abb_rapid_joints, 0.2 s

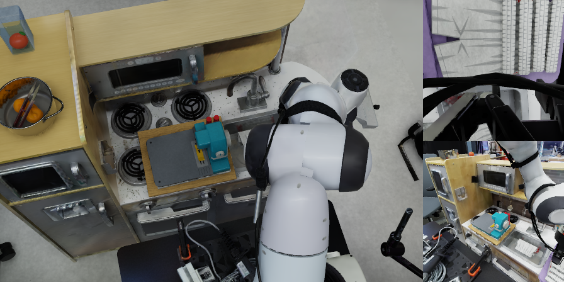R joints -14 51 -16 -102 31 153 -138, 560 -326 108, 8 -1 -100, -100 6 -8, 42. Camera -21 131 1462, 41 -8 -91, -19 -98 0
MoveAbsJ [-14.2,51.1,-15.8,-102.1,30.9,153.2,-137.8], vmax, fine, tool0;
g_MoveTo 42.5;

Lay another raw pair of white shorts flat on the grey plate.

MoveAbsJ [-16.8,58.2,-18.0,-90.7,28.5,145.2,-137.2], vmax, fine, tool0;
